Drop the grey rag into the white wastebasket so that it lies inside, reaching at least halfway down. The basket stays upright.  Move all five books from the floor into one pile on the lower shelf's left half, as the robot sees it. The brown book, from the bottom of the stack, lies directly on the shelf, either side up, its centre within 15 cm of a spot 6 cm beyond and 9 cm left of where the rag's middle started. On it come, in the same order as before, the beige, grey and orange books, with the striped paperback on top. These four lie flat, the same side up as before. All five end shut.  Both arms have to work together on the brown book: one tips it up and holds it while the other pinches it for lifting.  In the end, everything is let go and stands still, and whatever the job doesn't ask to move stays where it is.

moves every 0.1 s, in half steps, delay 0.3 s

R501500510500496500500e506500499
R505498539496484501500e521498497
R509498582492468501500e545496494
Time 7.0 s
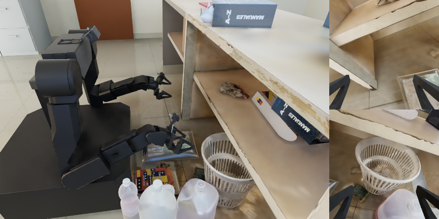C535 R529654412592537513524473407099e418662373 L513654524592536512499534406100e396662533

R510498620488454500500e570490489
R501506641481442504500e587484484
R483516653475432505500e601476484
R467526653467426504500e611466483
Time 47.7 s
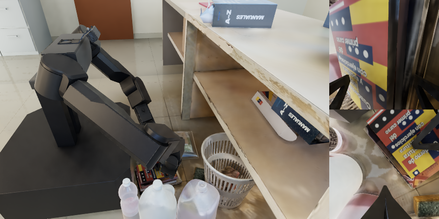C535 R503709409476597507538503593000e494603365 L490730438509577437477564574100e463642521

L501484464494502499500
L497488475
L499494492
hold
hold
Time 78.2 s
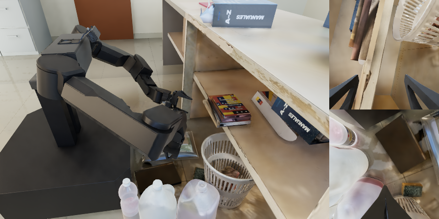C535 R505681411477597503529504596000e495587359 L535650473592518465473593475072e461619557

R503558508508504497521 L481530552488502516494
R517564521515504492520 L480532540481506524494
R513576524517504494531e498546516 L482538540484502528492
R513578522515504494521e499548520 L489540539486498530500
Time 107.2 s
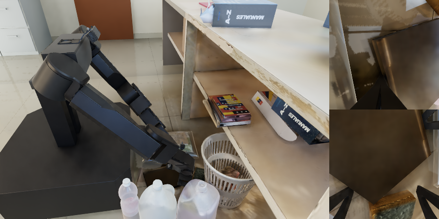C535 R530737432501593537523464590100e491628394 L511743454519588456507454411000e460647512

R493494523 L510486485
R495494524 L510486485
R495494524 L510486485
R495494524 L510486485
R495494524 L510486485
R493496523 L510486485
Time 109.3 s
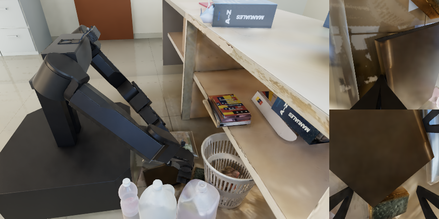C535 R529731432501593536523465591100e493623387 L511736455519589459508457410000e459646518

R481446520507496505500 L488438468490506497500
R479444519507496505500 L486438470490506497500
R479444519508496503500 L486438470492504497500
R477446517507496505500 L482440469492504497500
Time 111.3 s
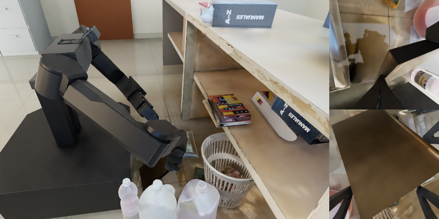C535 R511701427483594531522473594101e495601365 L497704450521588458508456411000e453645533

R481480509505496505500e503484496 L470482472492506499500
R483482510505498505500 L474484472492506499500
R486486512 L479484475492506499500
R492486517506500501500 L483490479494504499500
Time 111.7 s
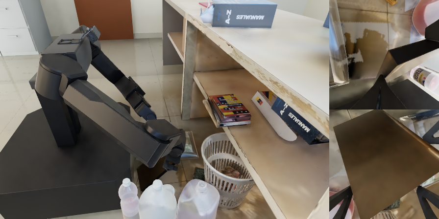C535 R508699426480593530522475594101e495600364 L493703449520589458507456410000e452646533

R494486517506500501500 L484492482494504499500
R493486519508498501500 L484492482494504501500
R495486520508498501500 L482492481494504501500
R496486518508498501500 L484492482496504501500
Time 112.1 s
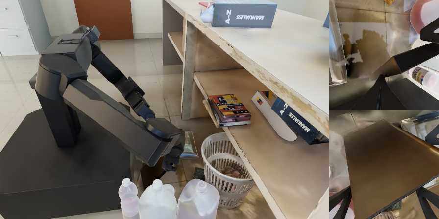C535 R506699425479594528521476595101e495599364 L492701448521588457507455411000e452646533

R498484518508500501500 L484492482494504501500
R498486518508500501500 L485494480494506499500
R498486518506500501500 L485494480494506499500
R498486518506500501500 L485494480494504501500
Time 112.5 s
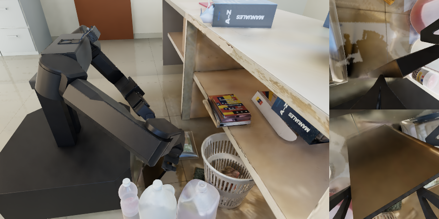C535 R506699425479593529521476595101e495599364 L492701448521588458507456411000e452646533

R497484520508500501500 L482496481494504501500
R497486520508500501500 L484494482496504501500
R497484520508500501500 L484494482496504501500
R500484518508500501500 L484494482494506497500
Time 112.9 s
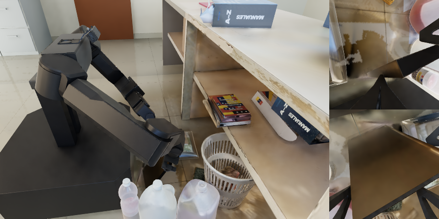C535 R506699425479594528521476595101e495599363 L492701448521588457506455411000e452646533

R502484516508502503500 L485494480495506495500
R502482516505504505500 L483492479495506495500
R504482515505506505500 L481492479495506495500
R510482515506506503492 L479492479495508493500
R512480514508508503492 L478494481495508493500
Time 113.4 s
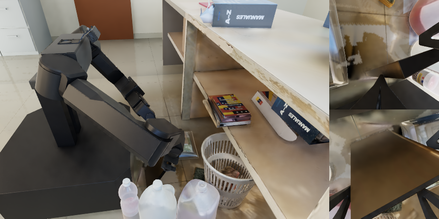C535 R505699425477593528522476595101e495599363 L493701448523588458506455411000e452646534

R514480512508508503489 L479492479495508491500
R514480512508510503493 L481490479493508491500
R516480512508510503491 L481490479493508493500
R518480515508510503493 L481492479495508493500
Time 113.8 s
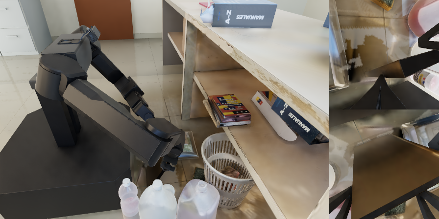C535 R504699424475593528526478594095e495598363 L494700449527587458502456410000e451646534

R517482510506510503491 L479492477495508493500
R519482511508508503493 L477492475495508493500
R518482513508508501492 L477492477495508493500
R518482513508510501494 L475492476493508495500
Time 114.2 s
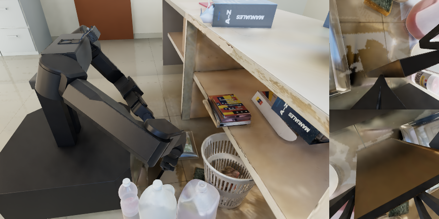C535 R504698423473592529530480593086e495598363 L495700449532585458499457410000e451646535

R516482512508510501493 L475494476493508495500
R518482513508508501495 L475494476494508497500
R520482513508508499500 L471496474494508499500
R520482515508506499500 L471496474494508501500
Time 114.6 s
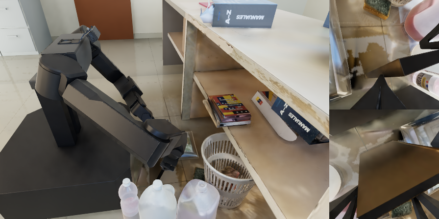C535 R504698422471591529534481592078e495598362 L495699449537583459495457410000e450647535

R520482515506506497500 L471496474494508501500
R520484515506506497500 L471496474494508503500
R518484517508504497500 L471498476494508503500
R518484517508504497500 L473496476494508501500
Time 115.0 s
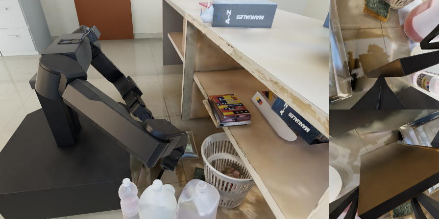C535 R504698421470591530535482592075e494598362 L496699449538583459494457410000e450647536

R518484517508504497500 L473498476494508501500
R518484517508504497500 L473498476494508503500
R518484517508504497500 L471498476495506503500
R518484517508504497500 L475496476496506501500
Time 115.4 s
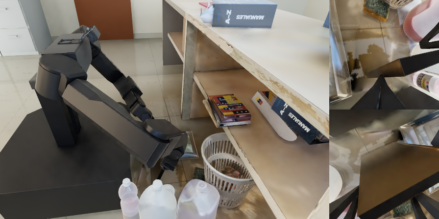C535 R504698421471591529535482592075e494598362 L496699449538582458494457410000e450647536

R518484515506504497500 L473498474494508503500
R518484515506504497500 L473498474494508501500
R518484517508504497500 L475496476494506501500
R516484516508504497500 L471498476494506503500
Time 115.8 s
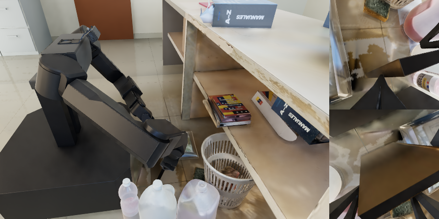C535 R504698422471591530535481592075e494598362 L496699449538583459494457410000e450647536

R518484517508504497500 L473498476494506503500
R516486514506504497500 L474500480495506503500
R515490510506504499500 L478500485496506501500
R513492508504502499500 L481502489
R513494506 L483504494498504502500
R512498504 L486506498
R510500501502502498500 L488506502500500502500
R506502497500502498500 L491508507
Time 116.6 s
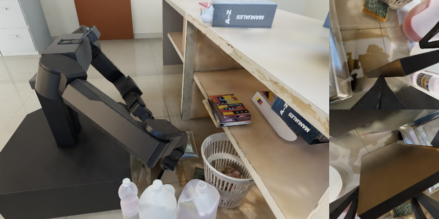C535 R504698421470591530535482592075e494598362 L496699449538582458493457410000e450647536

R505506495498500498500 L491510509
R505504495 L489510519
R505504497 L490510527502498502500
R505504497 L489512537
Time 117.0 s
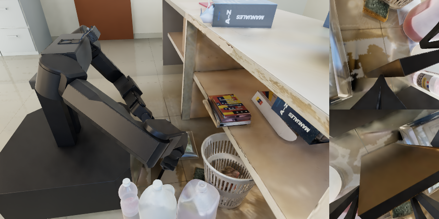C535 R504698422470591530535481592075e494598362 L496699449538582458493457410000e450646536

R505504495 L484514542502500502500
R505504493 L486516543500508500514
R505504491 L486520543500514498508
R506504489 L492522541501520494512
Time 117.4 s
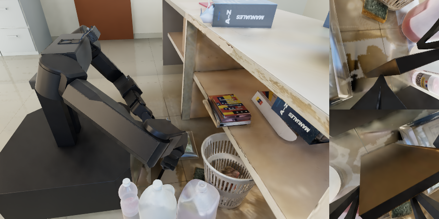C535 R504698422470591530534481592074e494598362 L496697450539581456491455411000e449646538

R506504489 L496524544503526490505
R506504489 L505524549503528490512
R505504491 L509530554503526490509
R505502491 L511534556505524491514
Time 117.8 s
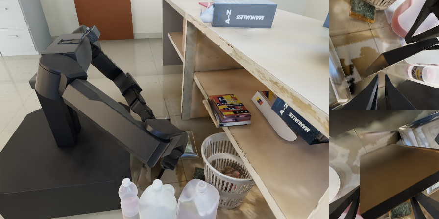C535 R504698423470591530534481592074e495598362 L494695449536574444475450417011e448643544

R505500493 L507534553505524491510
R505500495 L511532552505526491514
R505500497 L513532554505526491509
R505500497 L517534555506524489514
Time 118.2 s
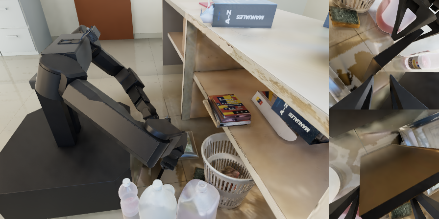C535 R504698422470591530534481592074e494599362 L495693449529566431450449430027e451638549

R505500497 L514534556503522490509
R505500497 L513534554503522490514
R503500496 L517534555506524489509
L519532551503524490514
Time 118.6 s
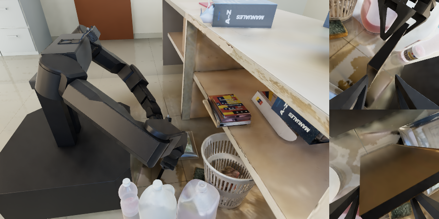C535 R504698423470591530534481592074e494599362 L496692449517559421430452448044e455633551

L520528545503524490509
L517528535502524488514
L515522524500526488510
L517522526501526490514
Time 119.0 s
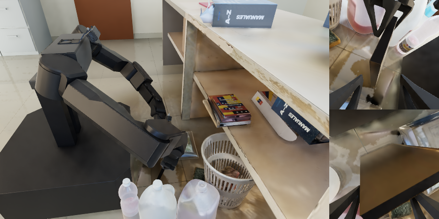C535 R504698422470591530534481592074e494599362 L497692453505554416415458468060e460628550

L520522529501526490509
L520522529503510494505
L517524525506496501500
L502524527506494503500
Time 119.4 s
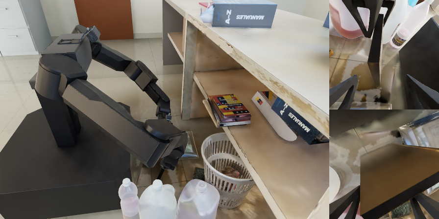C535 R504698422470591530534481592074e494598362 L497692454489549414406466492077e466625546

L501522524506494503500
L499522522506496503500
L499520522506496503500
L497520522506496503500
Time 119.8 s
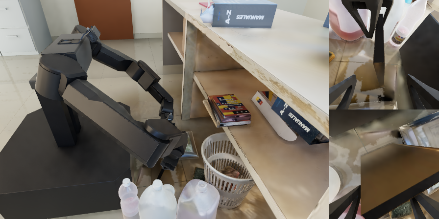C535 R504698422470591530534481592074e494598362 L499692454487550414405468496080e469624543

L498510514
L498508512
L498508512
L499506510
L497506506
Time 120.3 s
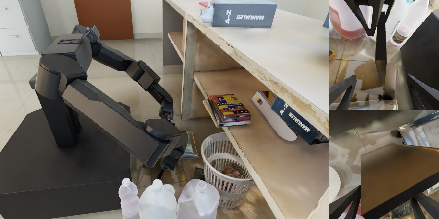C535 R504698422470591530534481592074e494598362 L500693455488550414405468495080e469624543

L498504502
L496502499
hold
hold
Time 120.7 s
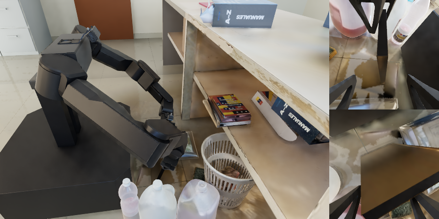C535 R504698422470591530534481592074e494598362 L500694456489551415405468494080e469624544

hold
L497516477500500500496
L494528459
L490530454
L490516440496506499500
L497512449
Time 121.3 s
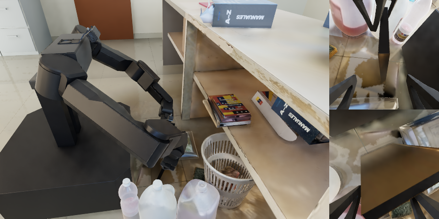C535 R504698422470591530534481592074e494598362 L500696457490552415406468491077e468625543

L498512457
L494508467
L494504469
L498504467
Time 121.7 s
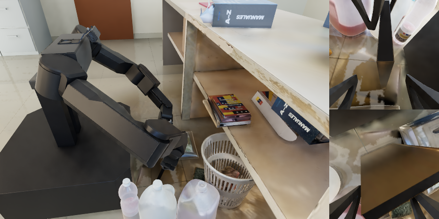C535 R504698422470591530534481592074e494598362 L499701450489552415406467492076e469628537

L495504465
L493504463
L494504467
L496504467
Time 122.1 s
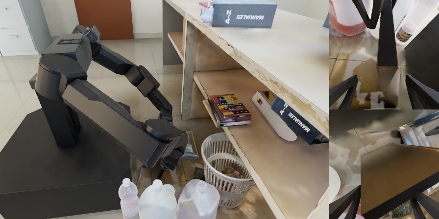C535 R504698422470591530534481592074e494598362 L499703448489552415406467492076e470629535

L496500471
L495498475498502500460
L497496477498502498460
L497496477498504498460
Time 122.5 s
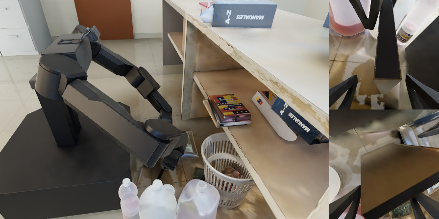C535 R504698422470591530534481592074e494598362 L498704446489552415406467492076e470630532

L495494479498504500460
L497494479498504500476
R497500504 L504494484498500498484
R497500506 L504494488498500498484
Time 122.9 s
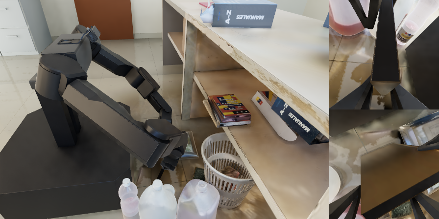C535 R504698422471591530535481592074e494598362 L498704445489552415406467492021e470630532

R497500506 L502494488498502500484
R497500506 L502496488
R497500506 L501496490
R497500506 L501494492
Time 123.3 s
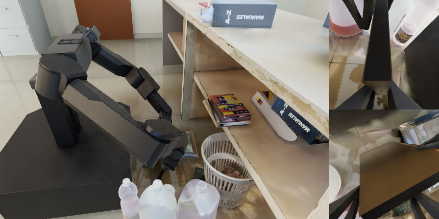C535 R505698421471591530535481592074e494598362 L497704444488552415406467493017e470631531

R497500504 L501494492
R497500504 L501494492
L501494492
L499494492
L499496492
L501494492
L499494492
L499494492
L499496492
L501496494
L499496492
R514476490 L499496492
R527454479 L497496492
R538434473498502500505 L502484502
R547426468497506495505 L506470517
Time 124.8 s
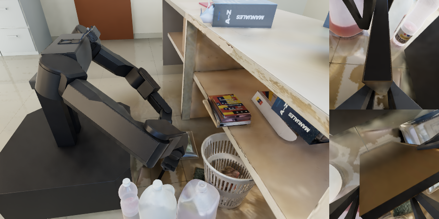C535 R505698421471591529535482592074e494598362 L497705444488551415406467493017e470631530

R532434458489514494500 L508460527
R513442451482522496500 L515452536499496496490
R500440458481524493495 L521446551503492490490
R497436463479526491495 L517438553506492487490
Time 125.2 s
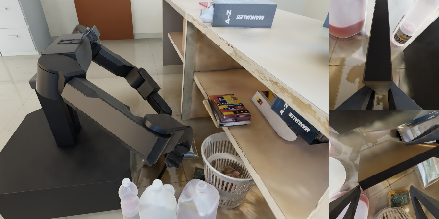C535 R509688417470591528536483592078e494591359 L496703441486552416406466494017e470630531

R493436461479526491493 L507426555511492479490
R491436460479528491500 L500420557514490474490
R492438458479528491494 L492410557514490472490
R494442457479526491500e476462466 L488410559516490472490
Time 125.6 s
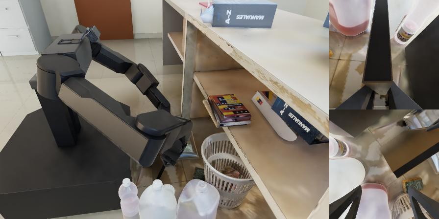C535 R506679409477596518551497586073e490586351 L498697448494559420405473487017e468627541

R488448452477528493495e483444475 L486410555516492470490
R492444442471526490500 L488408555516490468490
R488446442473526492495 L492410555516490470490
R480452443473526494500 L492412557518490470490
